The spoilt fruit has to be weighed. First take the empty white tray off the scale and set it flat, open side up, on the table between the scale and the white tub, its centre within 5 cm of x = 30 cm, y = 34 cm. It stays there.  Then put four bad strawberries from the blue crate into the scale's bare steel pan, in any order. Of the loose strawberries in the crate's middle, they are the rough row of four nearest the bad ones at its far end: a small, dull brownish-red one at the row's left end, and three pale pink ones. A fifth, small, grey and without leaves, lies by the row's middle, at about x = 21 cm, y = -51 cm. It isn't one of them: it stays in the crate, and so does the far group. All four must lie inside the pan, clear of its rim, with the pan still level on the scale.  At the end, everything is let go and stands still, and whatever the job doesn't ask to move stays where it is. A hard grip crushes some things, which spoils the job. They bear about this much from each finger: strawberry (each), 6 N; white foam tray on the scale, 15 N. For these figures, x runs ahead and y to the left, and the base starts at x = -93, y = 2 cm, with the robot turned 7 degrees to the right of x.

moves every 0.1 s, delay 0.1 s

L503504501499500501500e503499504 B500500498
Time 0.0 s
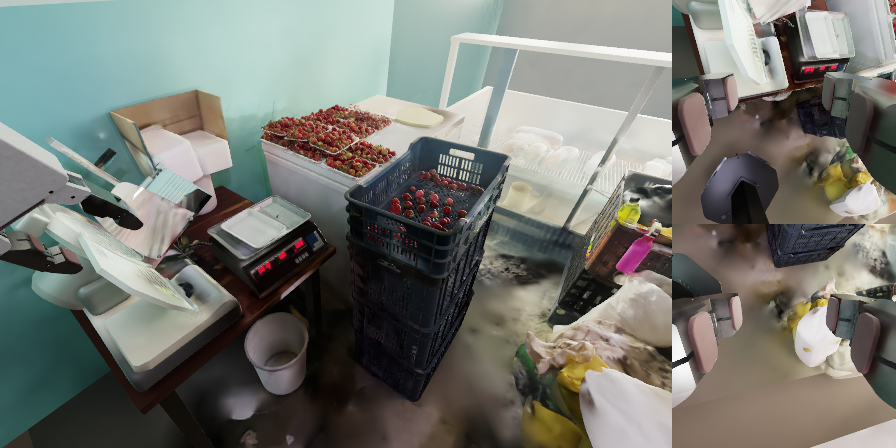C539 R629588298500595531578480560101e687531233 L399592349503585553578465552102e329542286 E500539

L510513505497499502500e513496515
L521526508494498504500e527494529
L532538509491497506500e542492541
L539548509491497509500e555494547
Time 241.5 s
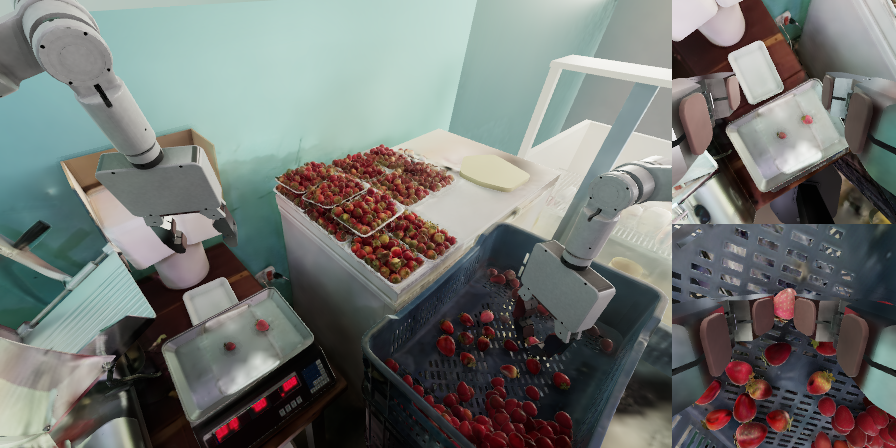C539 R623686362506600498523497403021e655534305 L428623385495593537599500514101e362544313 E500539

hold
hold
hold
hold
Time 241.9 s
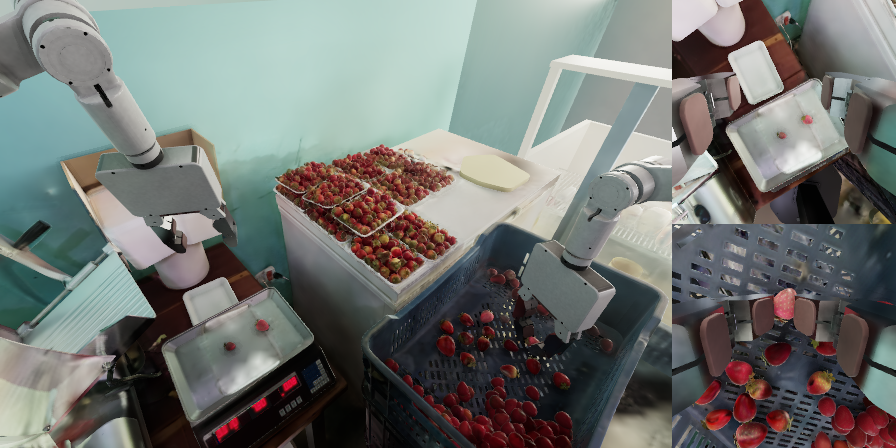C539 R623686362506600498523497403021e655534305 L428623385495593537599500514100e362544313 E500539

hold
hold
hold
hold
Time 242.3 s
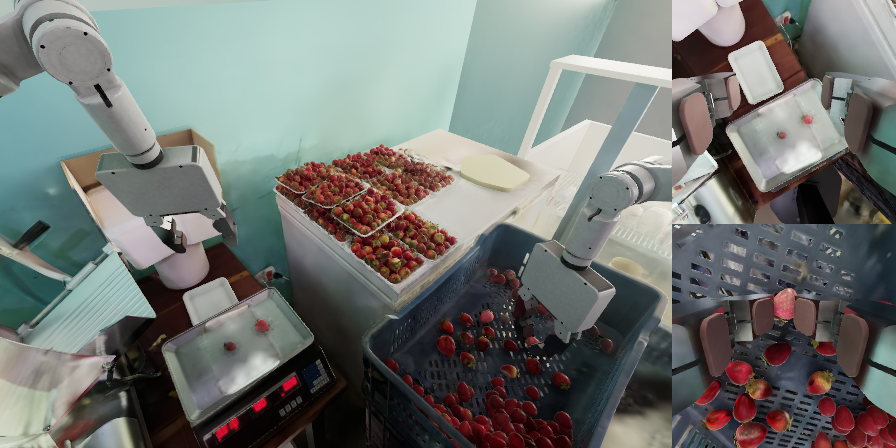C539 R623686362506600498523497403021e655534305 L428623385495593537599500514102e362544313 E500539

hold
hold
hold
hold
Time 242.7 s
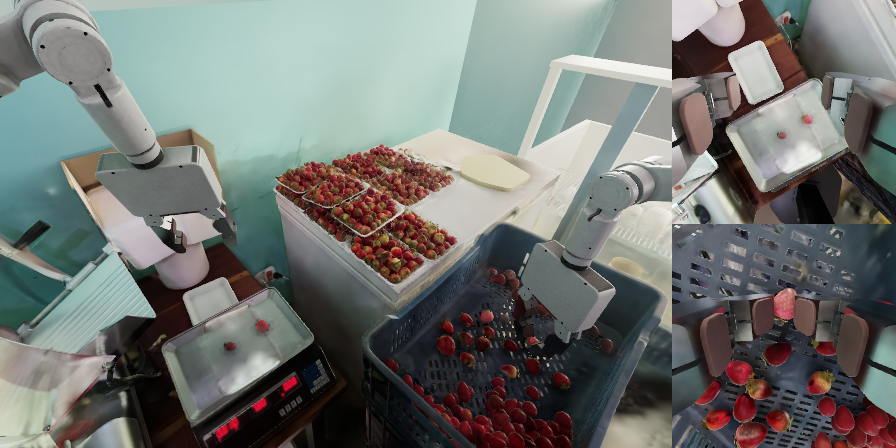C539 R623686362506600498523497403021e655534305 L428623385495593537599500514100e362544313 E500539

hold
hold
hold
hold
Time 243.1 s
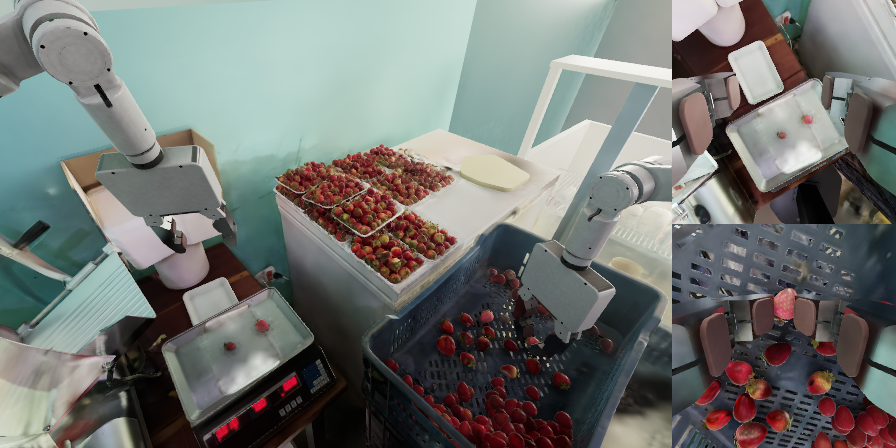C539 R623686362506600498523497403021e655534305 L428623385495593537599500514102e362544313 E500539

hold
hold
hold
hold
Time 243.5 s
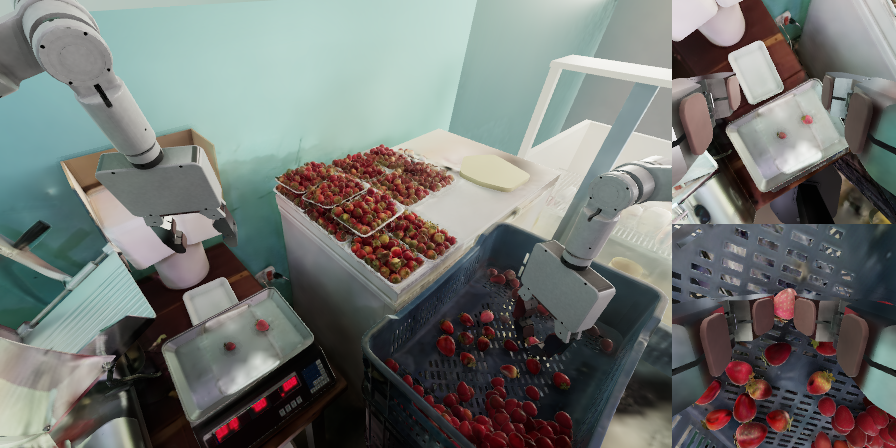C539 R623686362506600498523497403021e655534305 L428623385495593537599500514100e362544313 E500539

hold
hold
hold
hold
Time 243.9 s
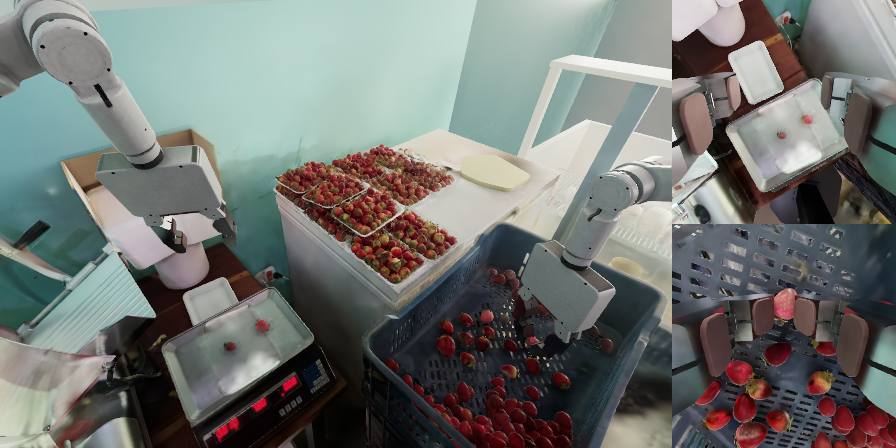C539 R623686362506600498523497403021e655534305 L428623385495593537599500514102e362544313 E500539

hold
hold
hold
hold
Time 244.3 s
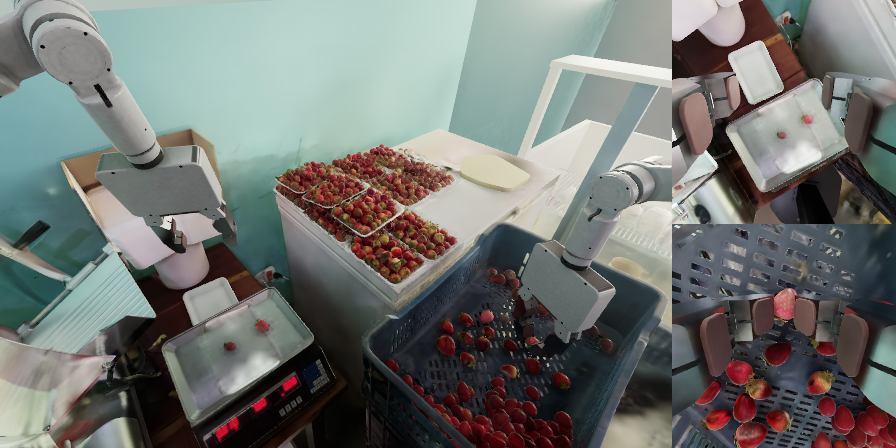C539 R623686362506600498523497403021e655534305 L428623385495593537599500514100e362544313 E500539

hold
hold
R499498500
R499496500
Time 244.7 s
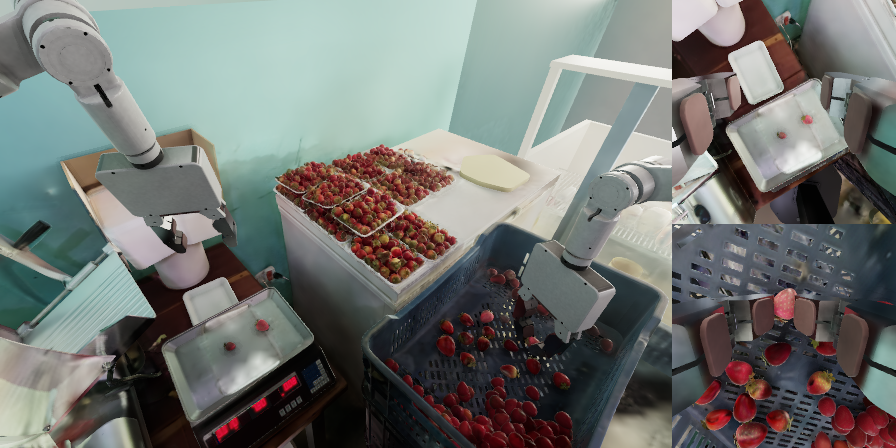C539 R623686362506600498523497403021e655534305 L428623385495593537599500514102e362544313 E500539

R499492501
R500490501
R500488501
R499486501
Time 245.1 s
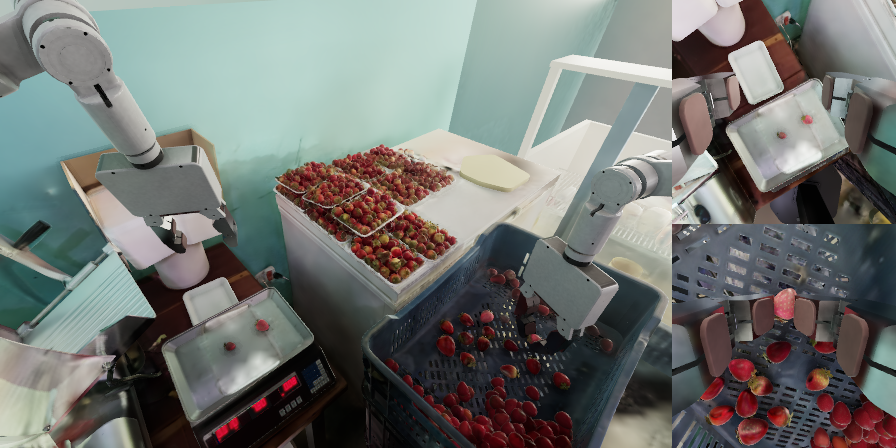C539 R624683362507600498523497403021e655533304 L428623385495593537599500514100e362544313 E500539

R499491501
R499492501
R499489500
R499492501
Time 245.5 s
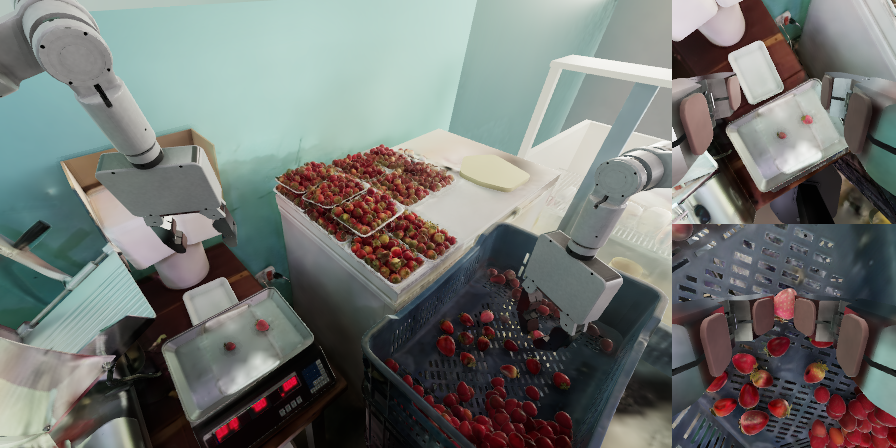C539 R624678362507600498523497403021e655531303 L428623385495593537599500514101e362544313 E500539

R499497500
hold
hold
hold
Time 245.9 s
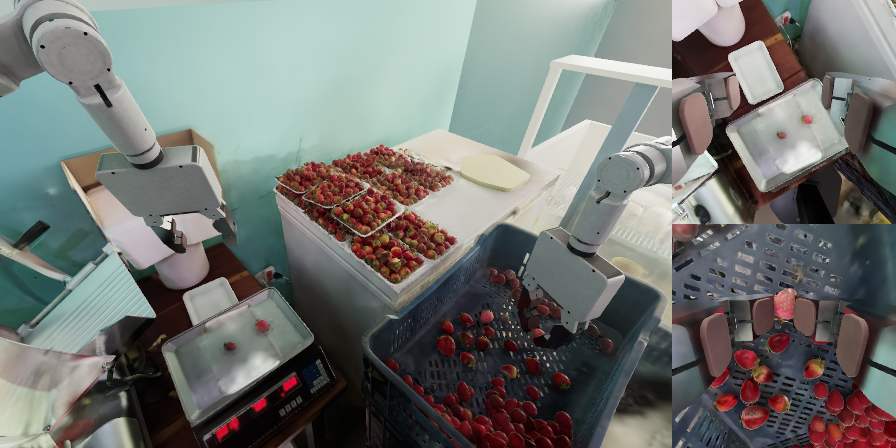C539 R623678362507600498524497403021e655530303 L428623385495593537599500514102e362544313 E500539

hold
hold
hold
hold
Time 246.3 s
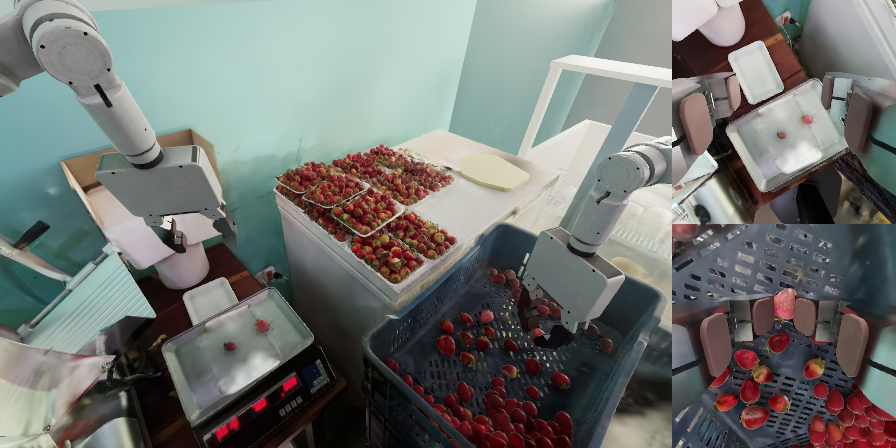C539 R623678362507600498524497403021e655530303 L428623385495593537599500514100e362544313 E500539

hold
hold
hold
hold
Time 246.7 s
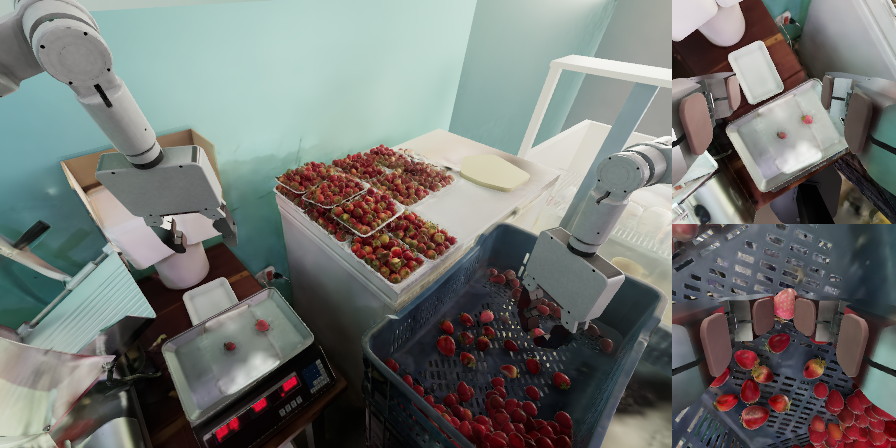C539 R623678362507600498523497403021e655530303 L428623385495593537599500514102e362544313 E500539

hold
hold
hold
hold
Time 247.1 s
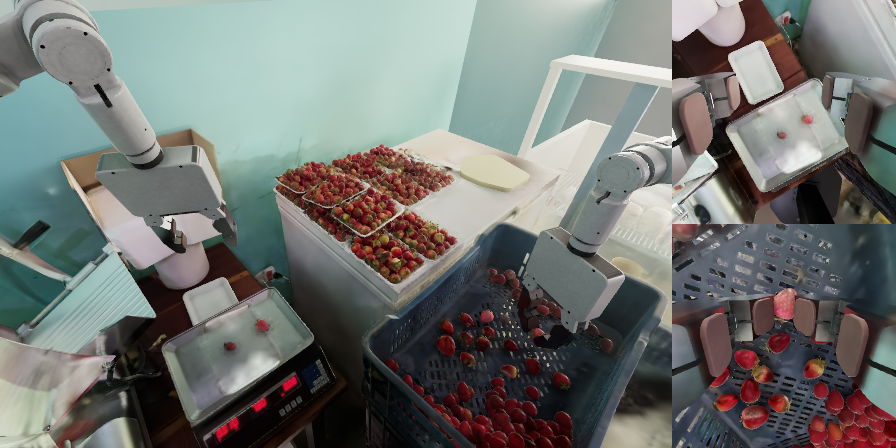C539 R623678362507600498523497403021e655530303 L428623385495593537599500514100e362544313 E500539

hold
hold
hold
hold
